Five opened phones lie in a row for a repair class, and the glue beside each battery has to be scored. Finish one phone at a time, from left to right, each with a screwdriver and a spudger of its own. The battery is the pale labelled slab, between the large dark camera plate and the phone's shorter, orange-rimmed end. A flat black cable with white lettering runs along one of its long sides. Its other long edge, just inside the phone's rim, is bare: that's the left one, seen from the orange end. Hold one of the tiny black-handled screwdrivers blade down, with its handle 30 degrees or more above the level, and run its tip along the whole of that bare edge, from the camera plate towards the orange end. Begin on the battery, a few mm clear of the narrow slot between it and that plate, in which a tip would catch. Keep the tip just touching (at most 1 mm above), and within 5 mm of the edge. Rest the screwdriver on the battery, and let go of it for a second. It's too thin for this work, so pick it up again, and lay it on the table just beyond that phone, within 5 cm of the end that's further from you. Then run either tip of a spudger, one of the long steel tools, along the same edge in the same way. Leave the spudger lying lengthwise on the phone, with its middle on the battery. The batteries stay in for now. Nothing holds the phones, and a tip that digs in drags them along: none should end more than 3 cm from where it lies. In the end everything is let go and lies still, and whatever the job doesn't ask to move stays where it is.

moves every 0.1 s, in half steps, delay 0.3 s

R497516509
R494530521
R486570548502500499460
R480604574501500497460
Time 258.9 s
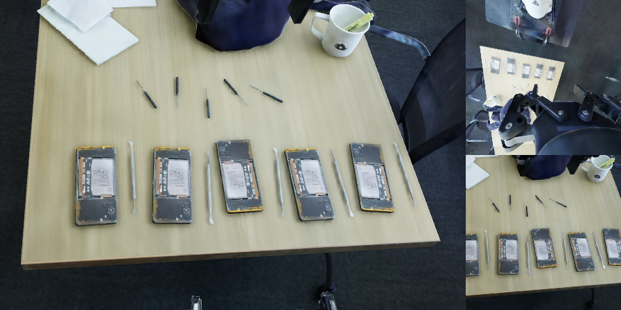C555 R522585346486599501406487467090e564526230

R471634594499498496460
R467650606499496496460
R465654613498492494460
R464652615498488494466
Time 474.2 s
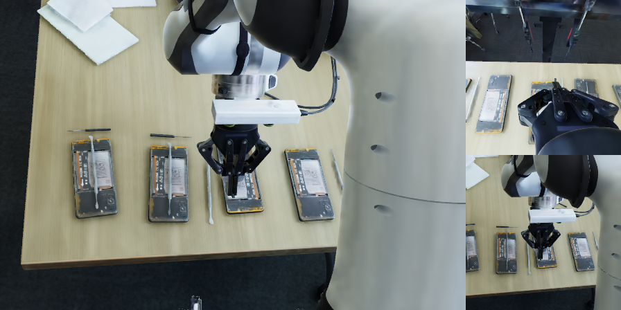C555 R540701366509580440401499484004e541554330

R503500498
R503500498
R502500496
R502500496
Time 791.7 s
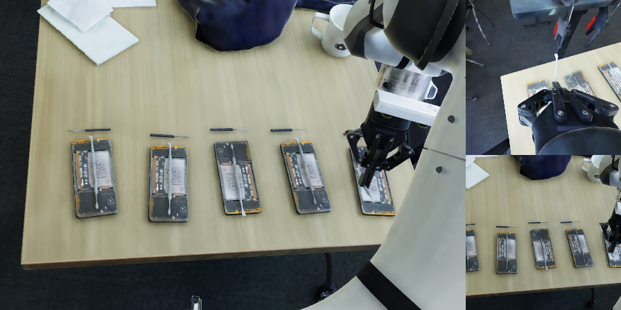C555 R602698376489580441401499517005e575563335

R501500494
R501500494
R501500494
R502500496
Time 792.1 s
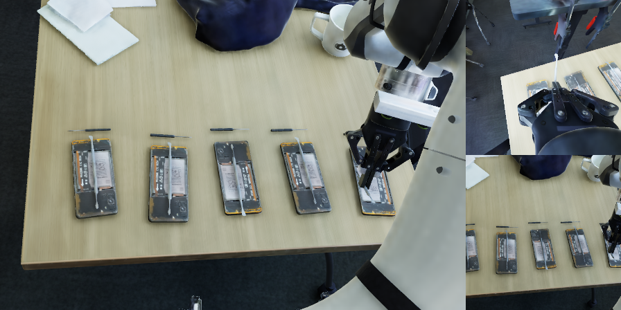C555 R603698375489580441401499517005e575562334

R502498496
R504500495
R504500495
R504500495
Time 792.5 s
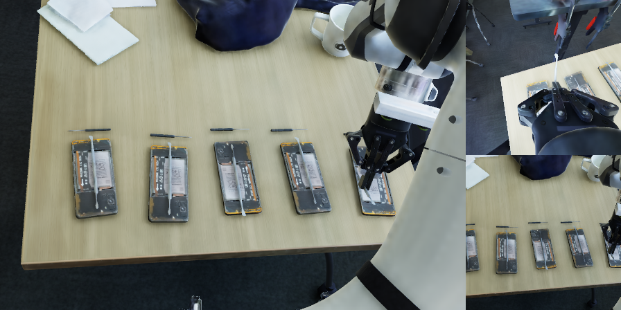C555 R602698375489580441402500517005e575562334

R502500496
R502500496
R502500496
R502498496
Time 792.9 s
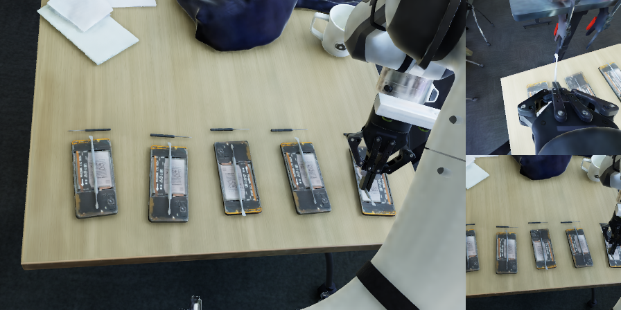C555 R603698374489580441402500517005e575562334

R502498496
R504500495
R504500495
R503500493
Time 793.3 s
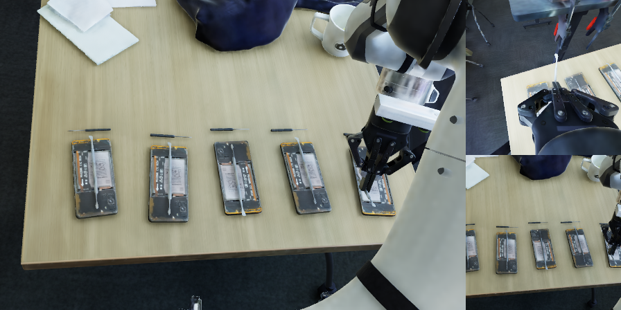C555 R603698374489580441402500518005e575561334

R502500496
R502500496
hold
hold
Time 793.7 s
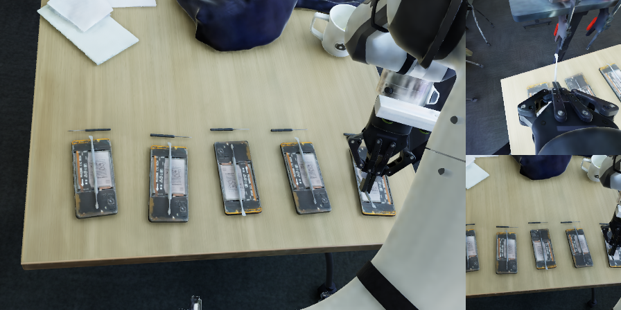C555 R603698373489580441402500518005e575561334

hold
hold
hold
hold
hold
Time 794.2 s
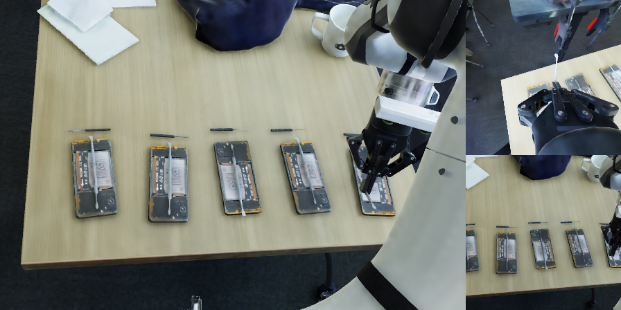C555 R603698373489580441402500517005e575561334

hold
R501500497
hold
R499500496
hold
R499500496
hold
R499500496
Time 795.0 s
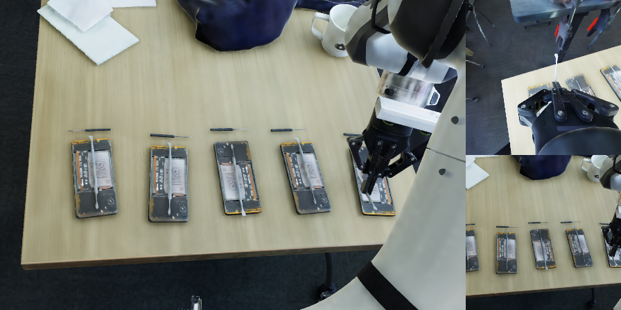C555 R603698372490580441401500517005e575560333

R499500496
R499500496
R499500496
R499500496
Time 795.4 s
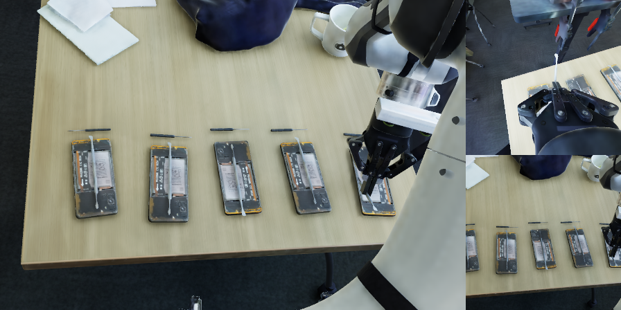C555 R603698372490580441401500517005e575560333

R501500494
R501500494
R502500496
R502500496
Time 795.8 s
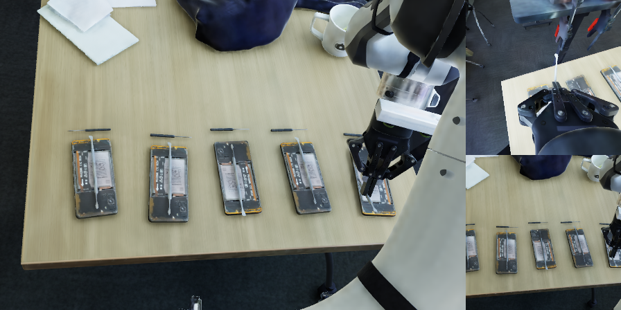C555 R603698371490580441401500517005e575560333

R501500497
R499500496
R499500496
R499500496
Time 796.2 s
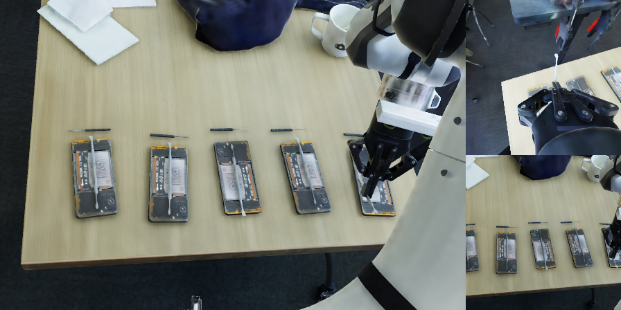C555 R603698371490580441401500517005e575559333

R501500494
R501500494
R501500494
R502500496
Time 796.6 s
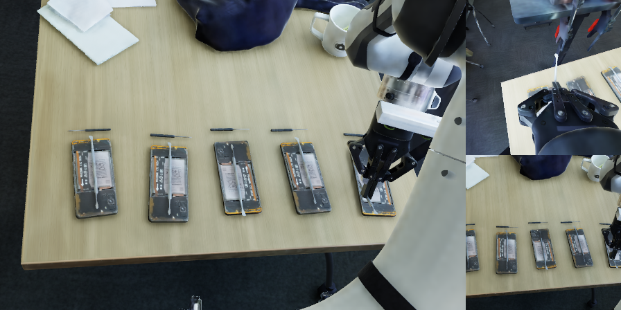C555 R603698370490580441401500517005e575559333

R502500496
R502500496
R502500496
R501500494
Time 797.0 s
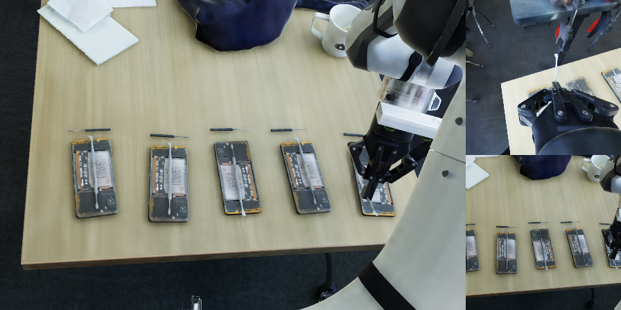C555 R603698369490580441401500517005e575559332

R499500496
R499500496
R499500496
R501500497
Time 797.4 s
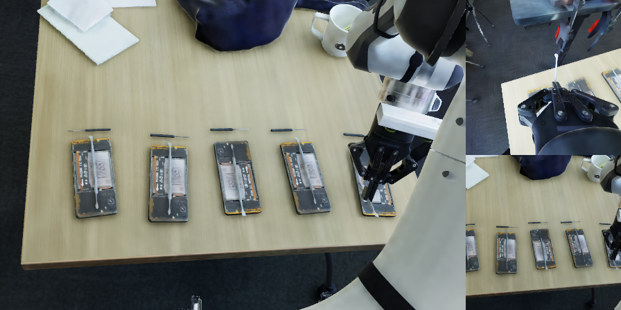C555 R603698369490580441401500517005e575558332

R502500496
R502500496
R502500496
R501500494
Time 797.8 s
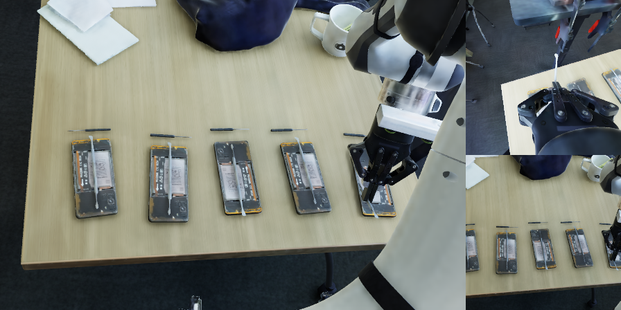C555 R603698368490580441401500517005e575558332

R499500496
R499500496
R499500496
R501500497
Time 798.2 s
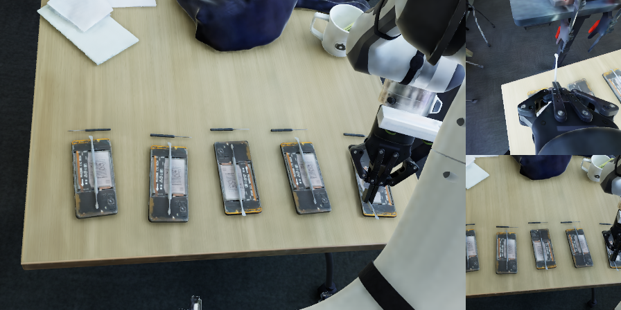C555 R603698368490580441401500517005e575558332

R502500496
R502500496
R502500496
R499500496
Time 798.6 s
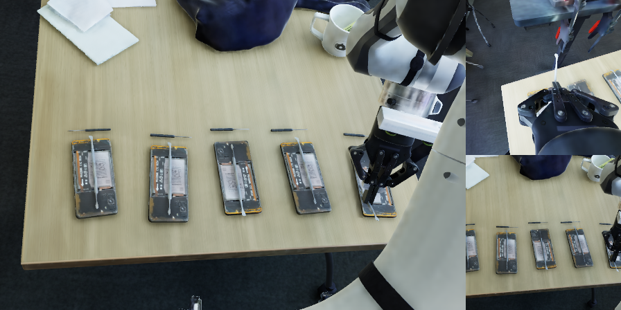C555 R603698367490580441401500517005e575558332

R499500496
R499500496
R499500496
R501500497
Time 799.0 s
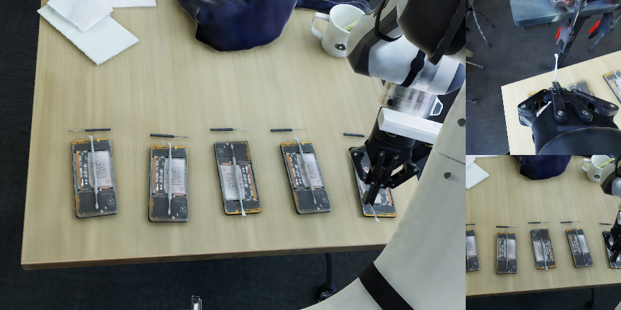C555 R603698367490580441401500517005e575557331

R502500496
R502500496
hold
hold
